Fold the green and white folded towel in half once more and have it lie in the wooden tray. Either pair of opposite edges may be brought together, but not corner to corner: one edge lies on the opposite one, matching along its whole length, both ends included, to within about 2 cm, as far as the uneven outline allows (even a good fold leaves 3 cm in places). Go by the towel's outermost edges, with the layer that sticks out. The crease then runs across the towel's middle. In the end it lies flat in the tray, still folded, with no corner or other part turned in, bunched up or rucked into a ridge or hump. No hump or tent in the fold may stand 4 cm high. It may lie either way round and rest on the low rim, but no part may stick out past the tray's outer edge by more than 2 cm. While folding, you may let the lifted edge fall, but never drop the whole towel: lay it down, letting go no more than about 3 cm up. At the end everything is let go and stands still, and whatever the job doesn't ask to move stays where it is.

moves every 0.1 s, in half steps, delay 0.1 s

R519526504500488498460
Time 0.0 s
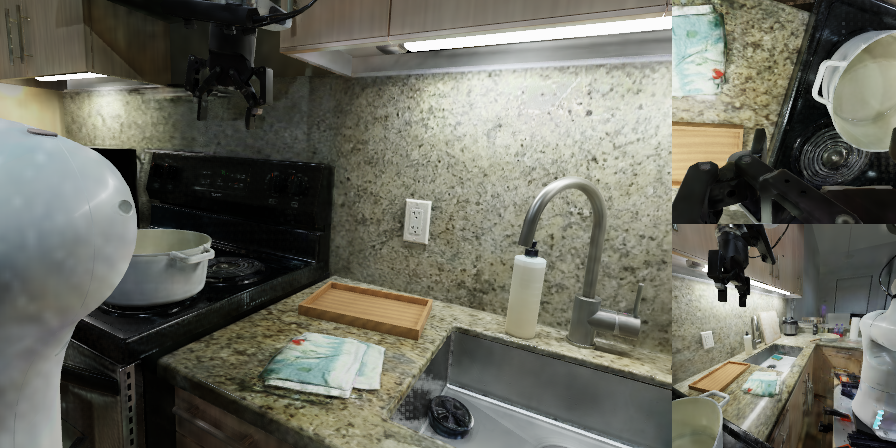C511 R452497427489599509404487525087e437433303

R535552506500476498460
R558584514502460496460
R577606520501448494466
R587620521503440492476
R589624523503434492486
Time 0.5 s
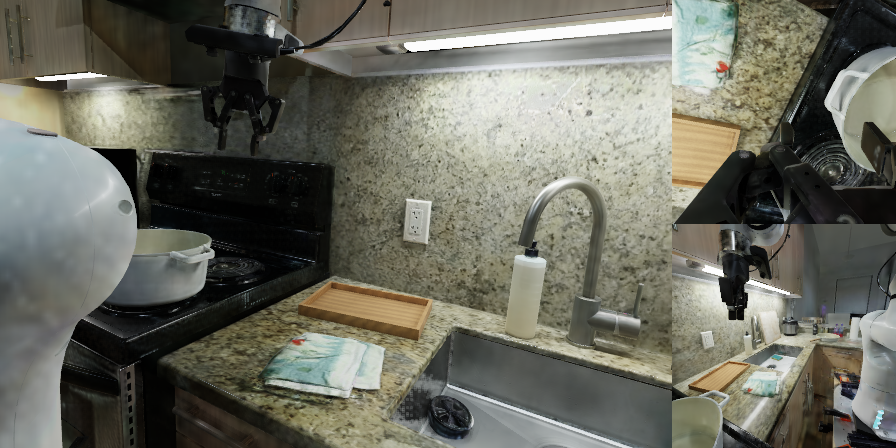C511 R459509428489599506401488507049e439433307

R589624523503430492500
R589620523503428490500
R587618523503426490500
R587618525503426490500
R587618525503428490500
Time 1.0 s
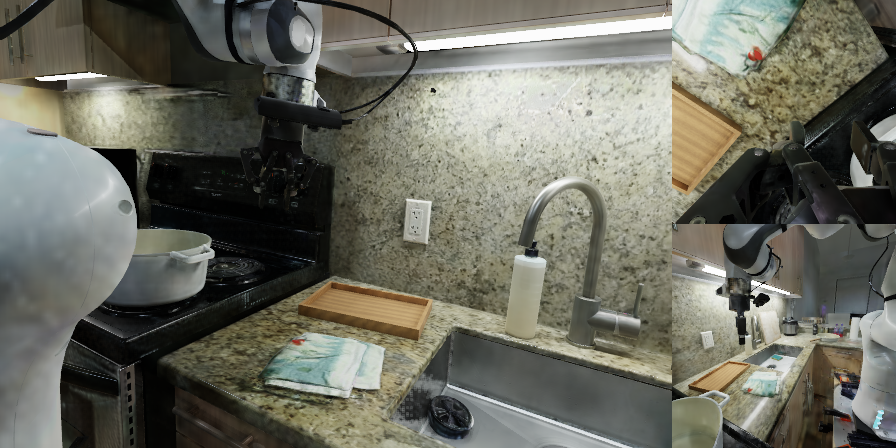C511 R475532431491600502407492465040e445433319

R589620525503428490500
R591620524503428490500
R593620524503426492500
R595620526503426492500
R596618528503428492500
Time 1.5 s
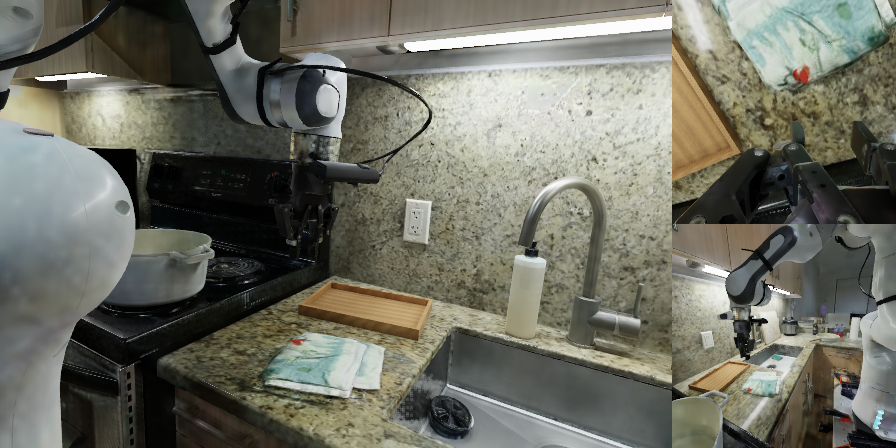C511 R489556433494600500431496428040e452437333

R590606531503434492500
R584596533503440492500
R572578530503450492500
R562562530503458494500
R543536526504470496500
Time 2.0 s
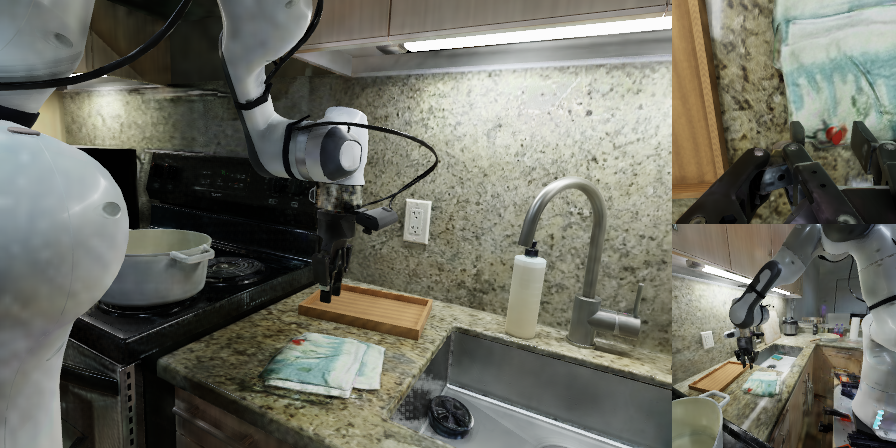C511 R502575435498600499461498408040e460444346

R531516523504482496500
R520502520504490496500
R516494516504492496500
R514494515504494498500
R511494513504494498500
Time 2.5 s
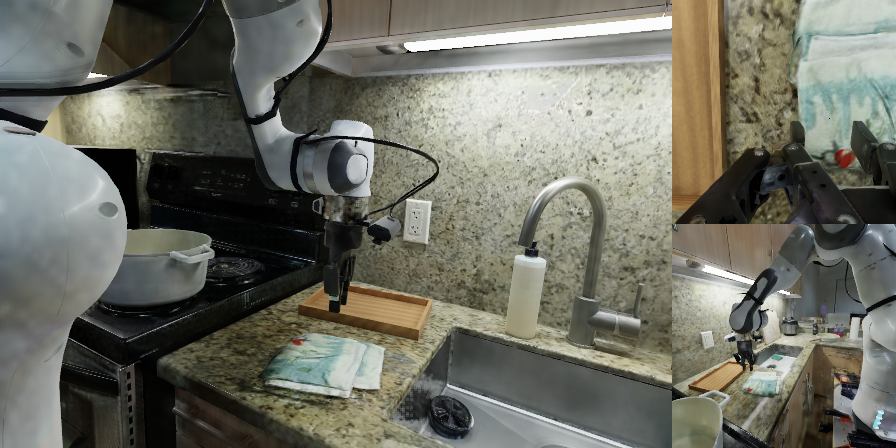C511 R506579437499600499469499405040e462447350

R509496509
R507500505
R504502504
hold
hold
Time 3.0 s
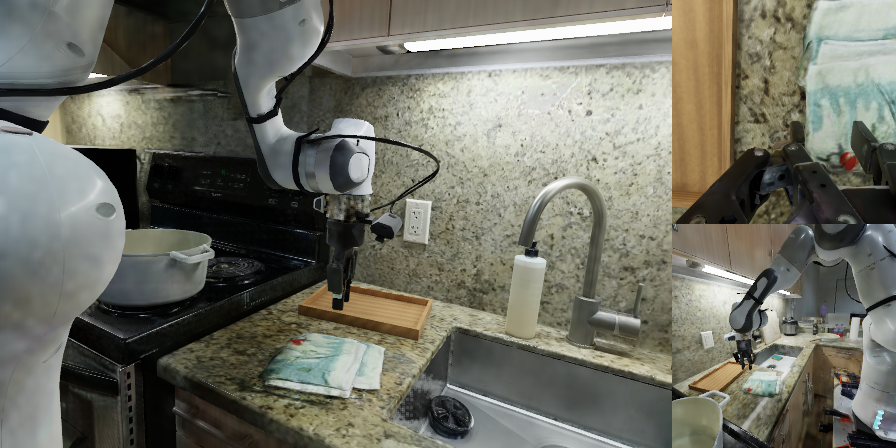C511 R507578438500600500472500404040e463447350

hold
hold
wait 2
R502528498
R504550496
R504560496
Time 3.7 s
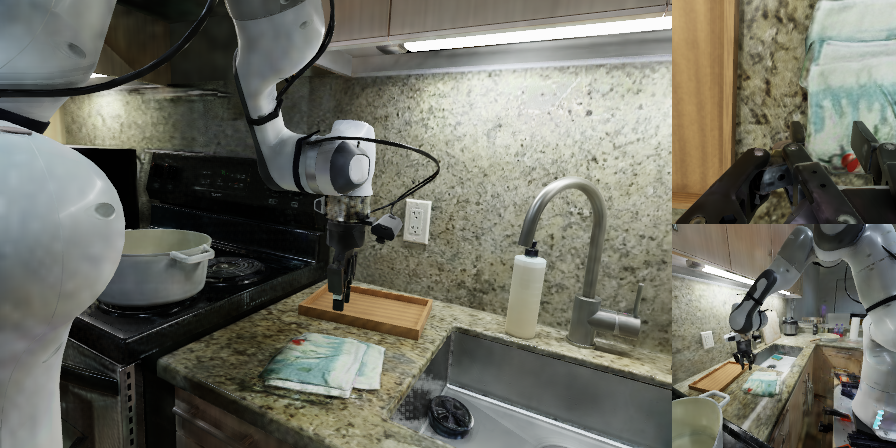C511 R507580439500600501472501404040e463448351

R501564494
R500558496
R500546498
R500536498500498500500
R500524498
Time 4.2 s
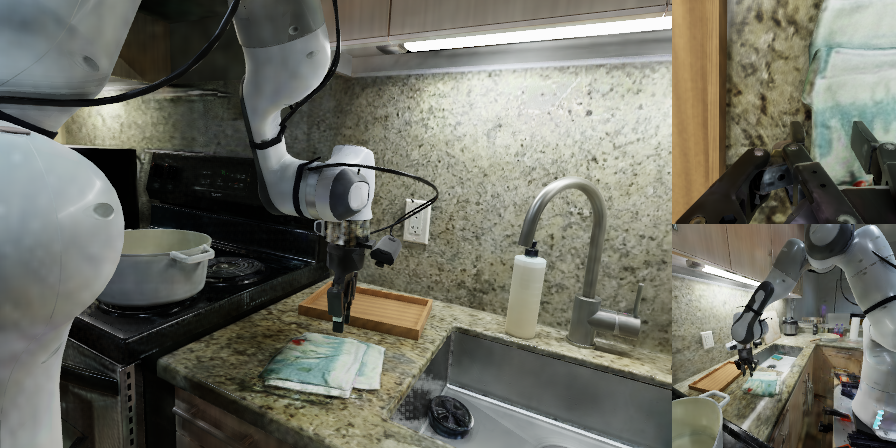C511 R508591438500600500471500404040e466452355

R500518500
R500516500
R502518500
R502520500
R502520500
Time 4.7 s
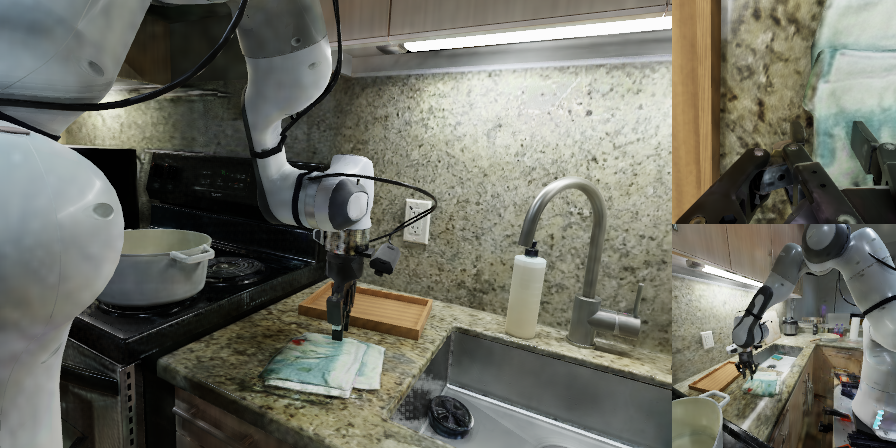C511 R507595438500600500472500404040e467454357

R502514500
R502508502500500500460
R500504502500500500460
R500504500500500500463
R498506496498500500474
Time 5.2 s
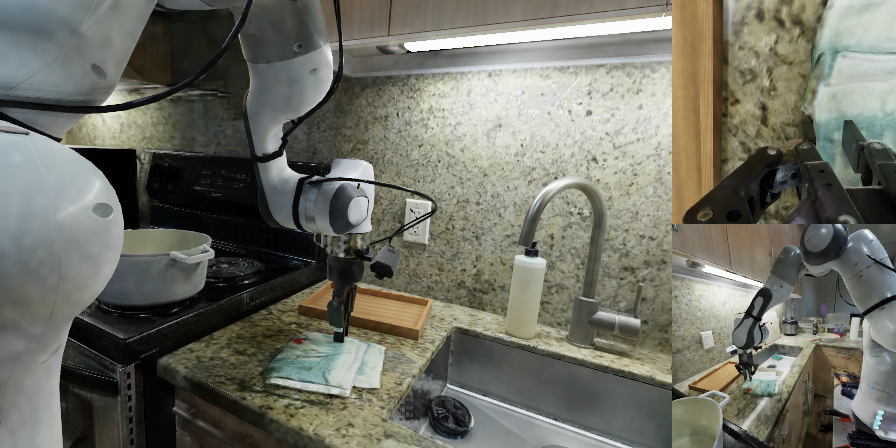C511 R508596438500600501472501404022e467455358

R499506494498500500484
R499506494498500500491
R500504496498500500491
R500504496500500500491
R500504496
R500504496
R500504496
R500504496
R500502496
R500502496
R500502496
R500502496
R498502496
R498502496
R498502496
R498502496
R498502496
R498502496
R498502496
R498502496
R498502496
R500472502504500500491
R503440508508500497491
R506406515512502497491
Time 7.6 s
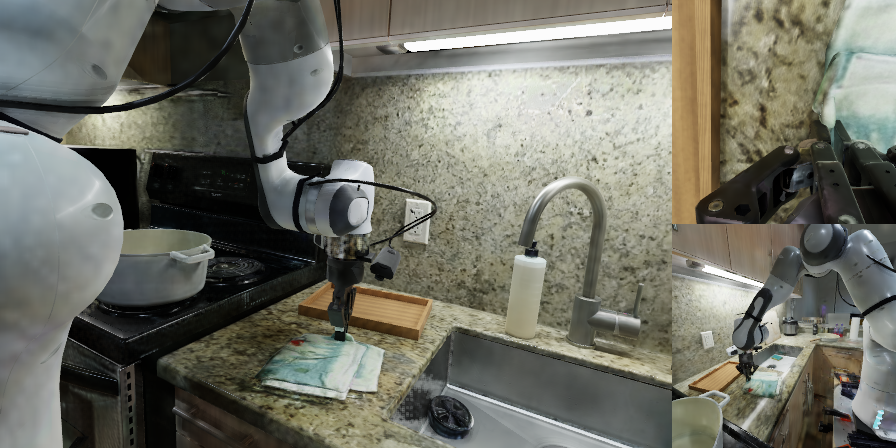C511 R508596438500600501472501404009e467454357

R506372521516502496491
R507344531519502494491
R508330535522502496491
R511332543524502495491
R511340547524502495491
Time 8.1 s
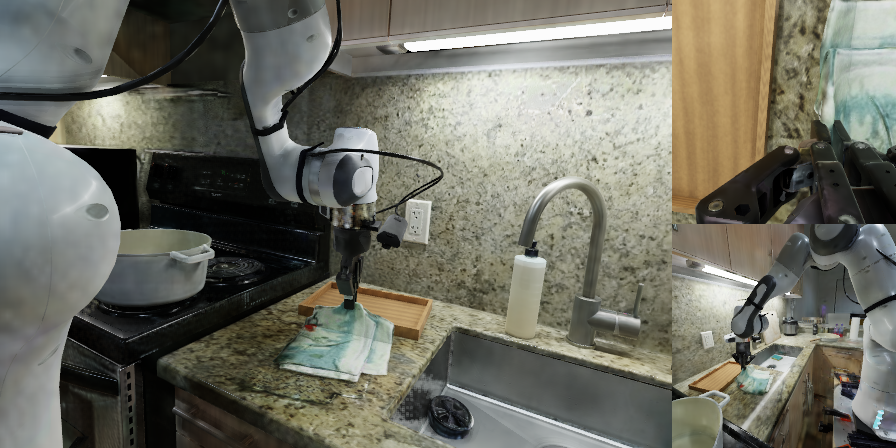C511 R513578445505599512472513405009e465449351

R514360557524504497491
R518374571524504499491
R523398586522502500491
R529416597520502500491
R532442607514500500491
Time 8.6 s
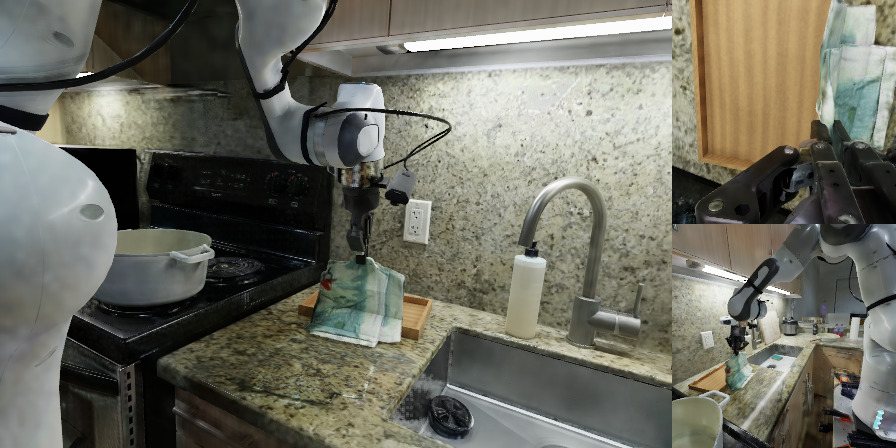C511 R518558455510596525471527408009e463445346

R533464615510500503491
R531490615505500506492
R530508613501500506491
R525522606501502506491
R523528598
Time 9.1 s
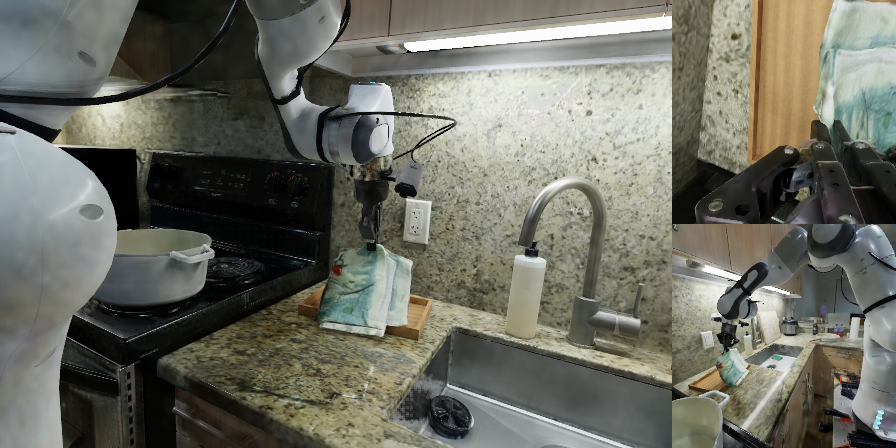C511 R525557471511595530472532409009e467452354

R517532585
R512530575
R507526566
R502520560
R497504547
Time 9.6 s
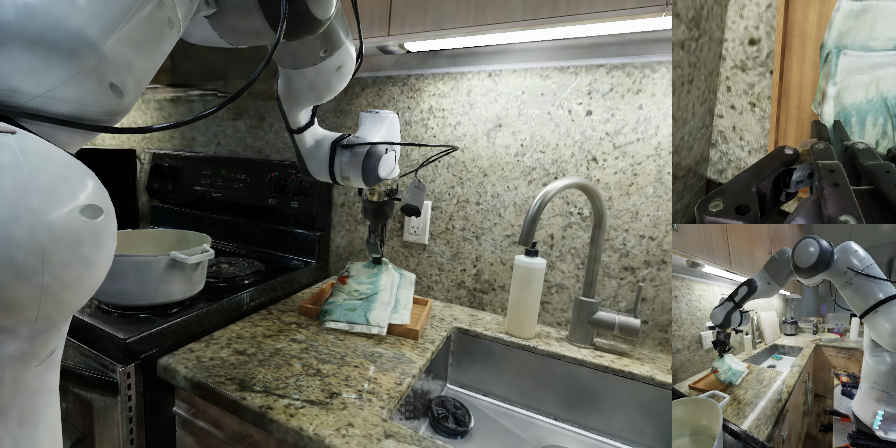C511 R529568482510595530471532410009e473463364

R494488537
R491476527
R488468523
R488466519
R486468518
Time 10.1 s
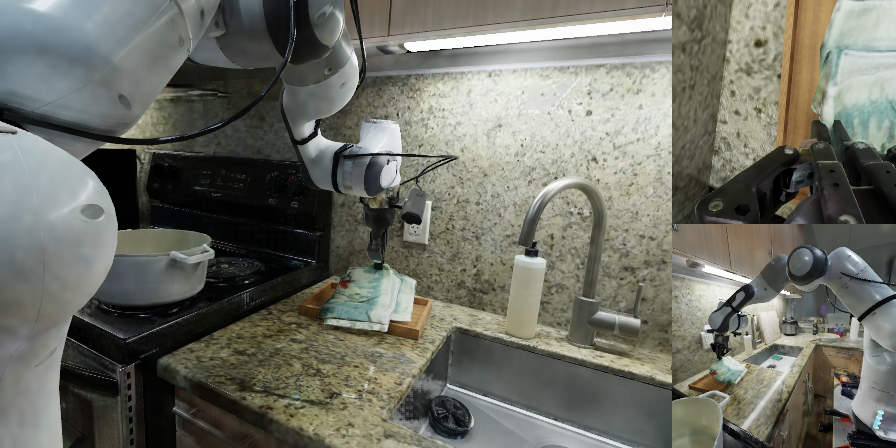C511 R530571485510595530471532410009e474467367

R487474513
R491484507
R496494500
R501500494
R505502493
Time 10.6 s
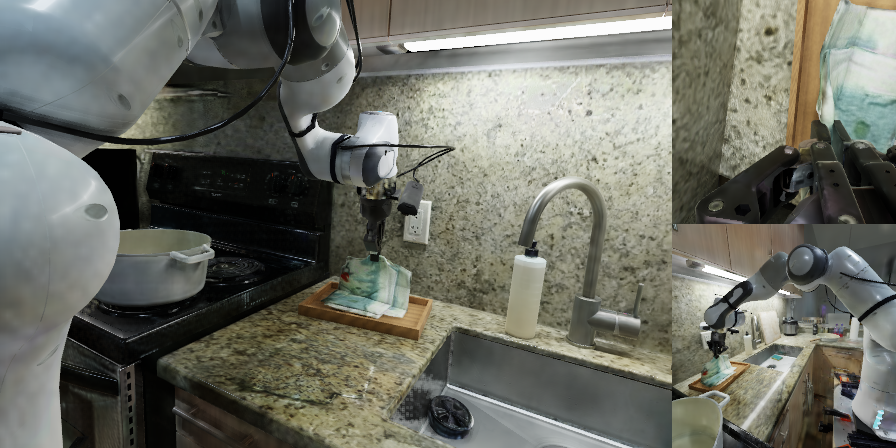C511 R528567488509595530470531410009e473467367

R503502494
R502502496
hold
R496502498
R496502498
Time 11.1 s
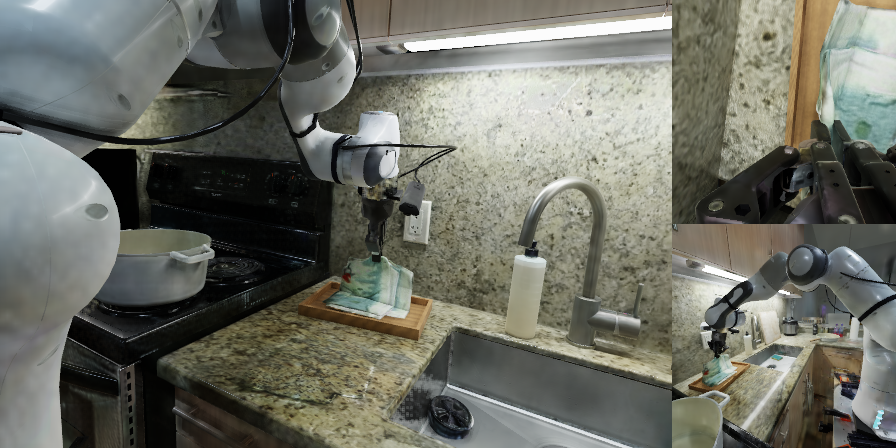C511 R529567487510595530470531410009e473467367

hold
hold
hold
hold
hold
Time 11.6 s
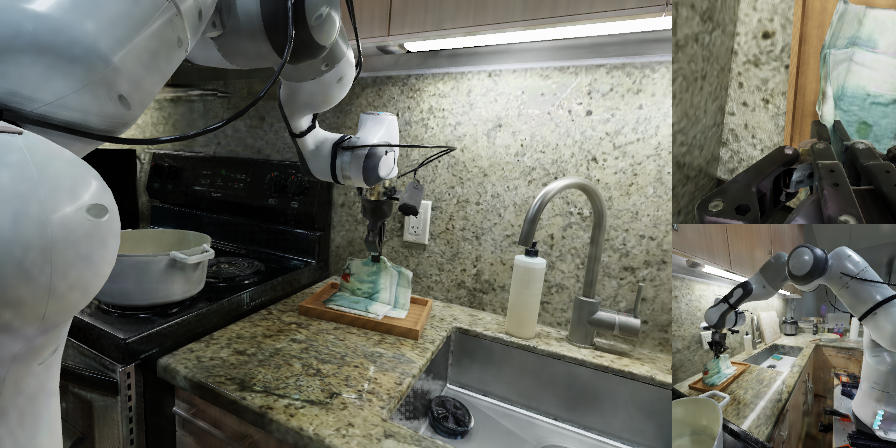C511 R529568487510595529470531410009e473467367

hold
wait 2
R492502479504500500491
R483508456508502497491
R475514434514504497491
R467516419514504497491
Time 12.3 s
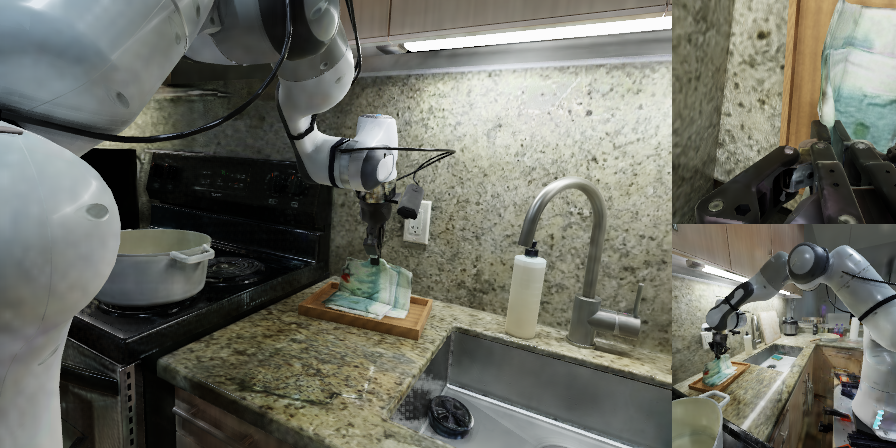C511 R528569485511595531470533410009e472466366

R464520409514504497491
R462522408516502496491
R463526416516500496491
R464532423513498495491
R469536439512496495491
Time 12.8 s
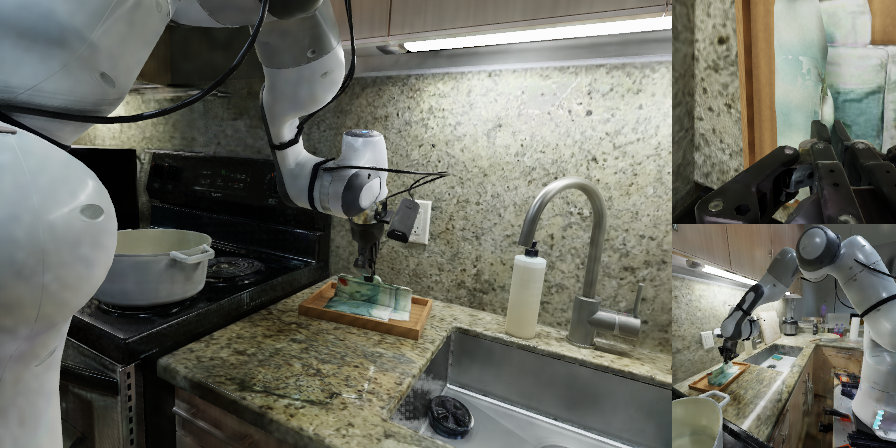C511 R524576472514591538467541415009e470458360

R473538453512494495491
R480536466510494497491
R485534477508494497491
R491532489506494497491
R494534499506494497491
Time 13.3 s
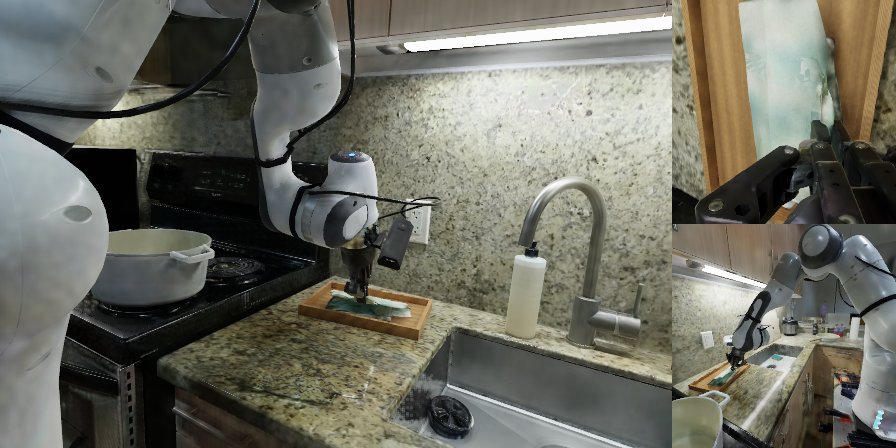C511 R520585462516590541467544417009e471457358

R497524506506494497491
R499516512506496497491
R502506514506496497491
R502500514506496499491
R502498514506496499491
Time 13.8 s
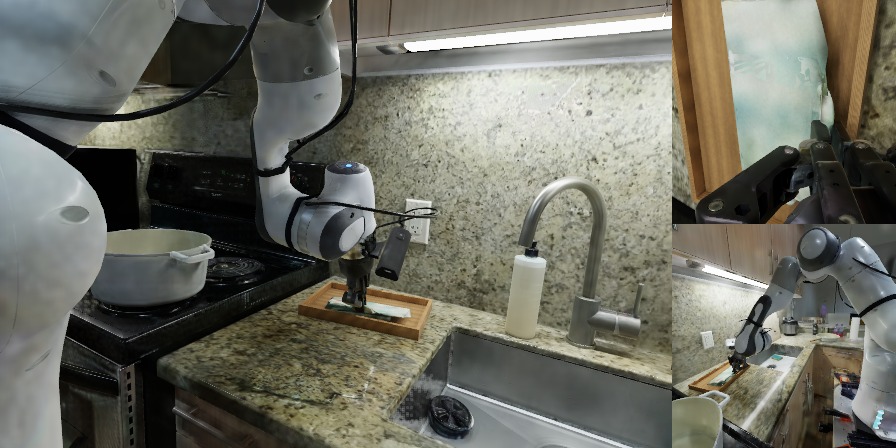C511 R519588461516589542468545417009e473458359

R502498514506496499491
R501500512504496498491
R501502510
R499502508
R501502506
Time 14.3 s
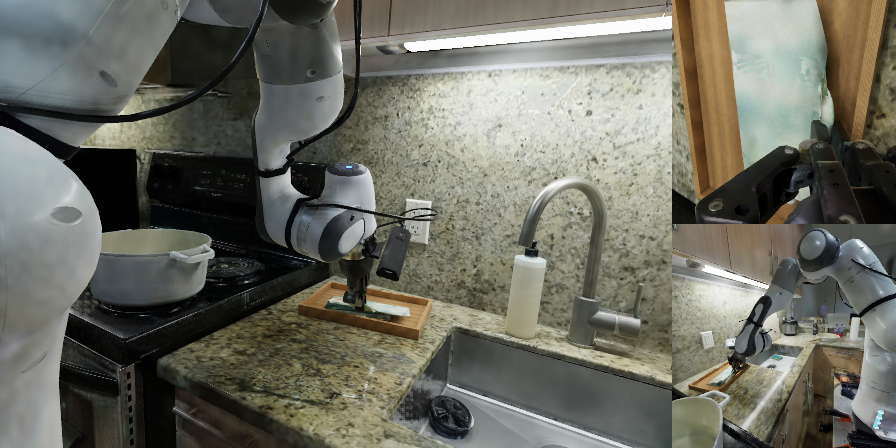C511 R519588462516588544469547417009e474459359

R501500506
R503500506
R502500504
hold
hold
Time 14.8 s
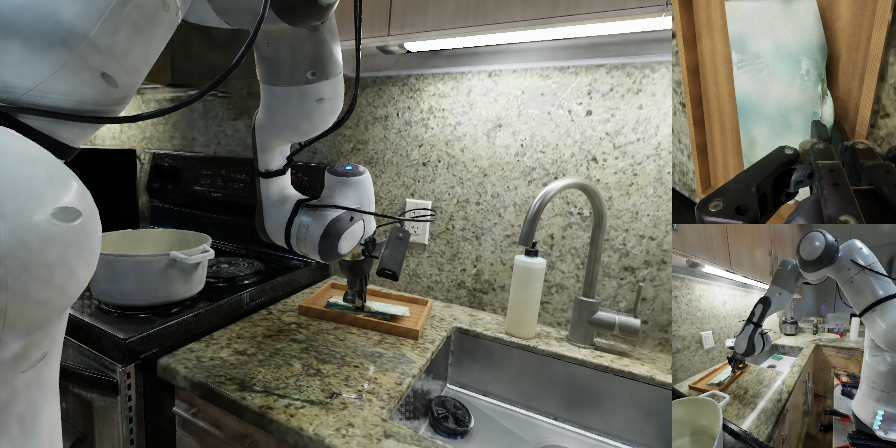C511 R519588462516588544470547417009e474459359

hold
R500500500500500500521
R500498500500500500521
R500498500500500500521
R500498498500500500511
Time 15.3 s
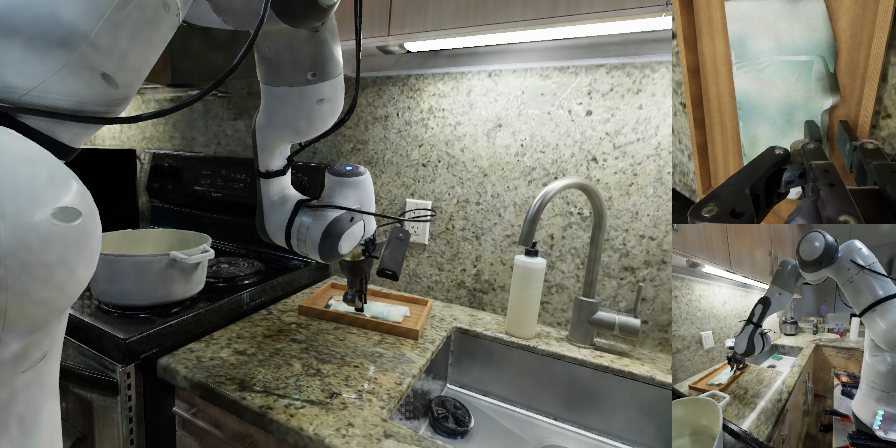C511 R519588463516588545470547417024e474459359

R500496498
R498494498
R501460488
R501424476
R504386463498500502540
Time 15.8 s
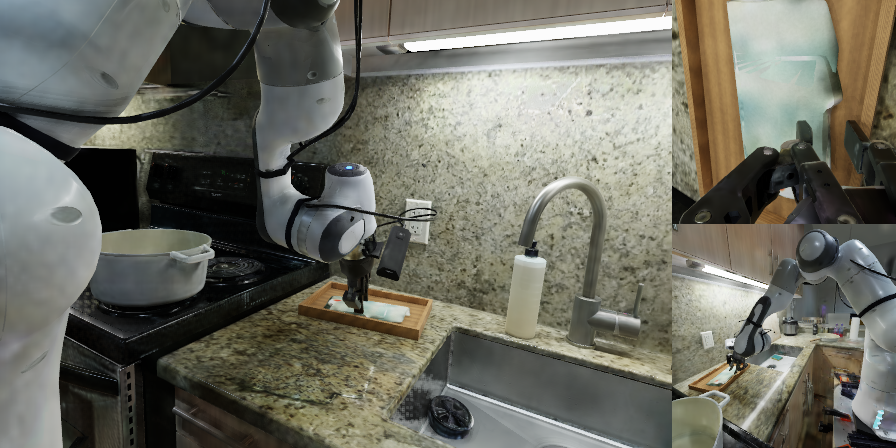C511 R520587463517588545470548418030e473458358

R500362448496500502540
R495348432494498503540
R490344423494498503540
R485390431492498503535
R482436442492500501525
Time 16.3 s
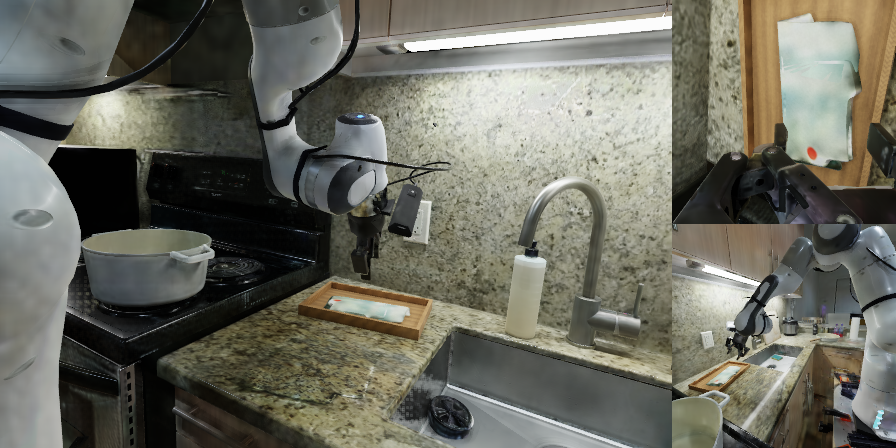C511 R523563460517587547470550419067e469448347

R481478454492500501516
R480502464494500503507
R485508469494500503500
R489504475
R492496479
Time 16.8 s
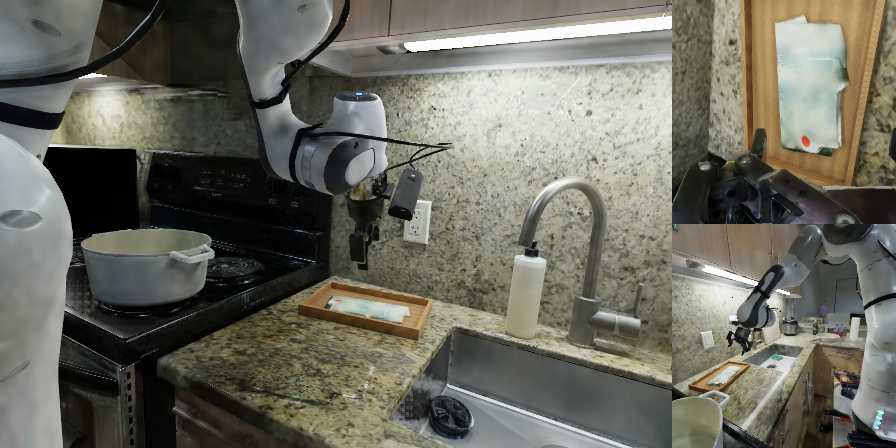C511 R522558456516587546470549418087e465443341

R494492485
R497492490
R497494494
hold
hold
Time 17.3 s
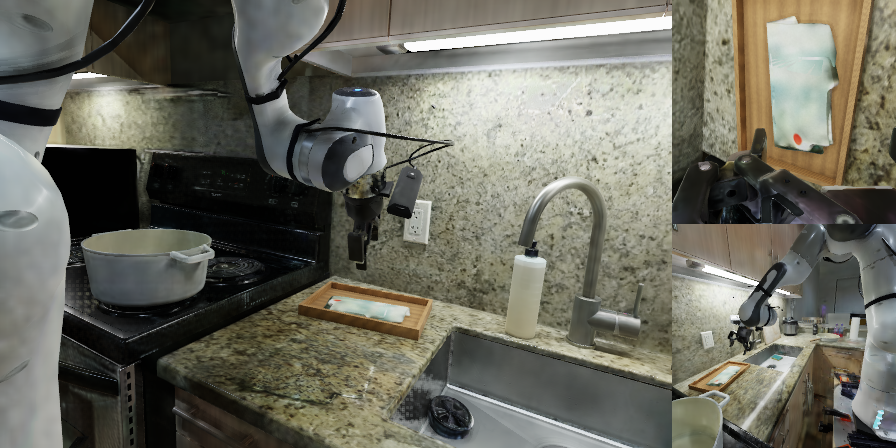C511 R520557454516588545470547417087e464442339

R500504504
R502502504
R502502504
R502502504
R502502504
R501502506
R501502506
R501502506
R501502506
R503502506
R503502506
R503502506
R503502506
R502502504
R500500504
hold
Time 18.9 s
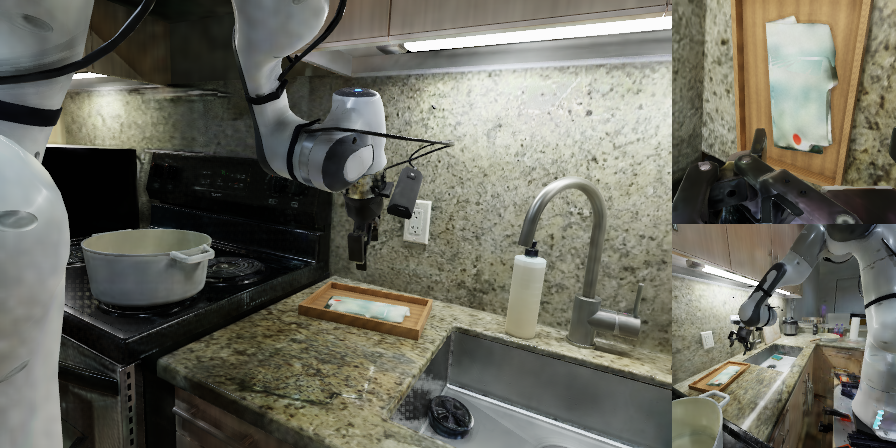C511 R521558454516588544470547417087e464442340

hold
hold
hold
hold
hold
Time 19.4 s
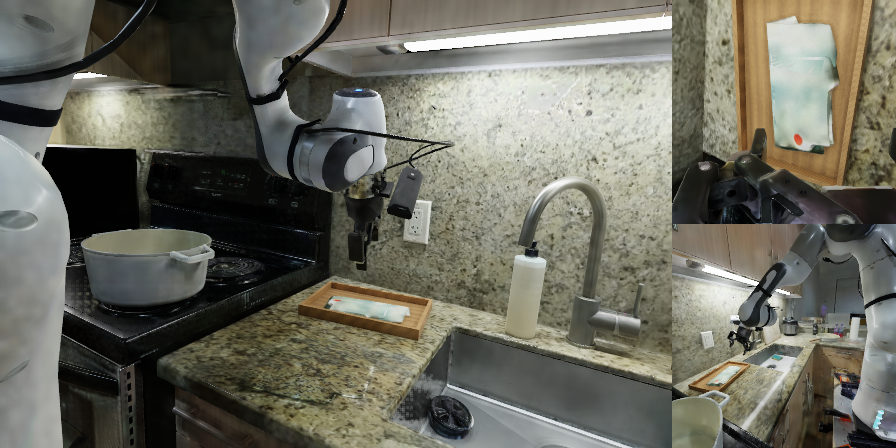C511 R521558454516588545470547417087e464442340

done
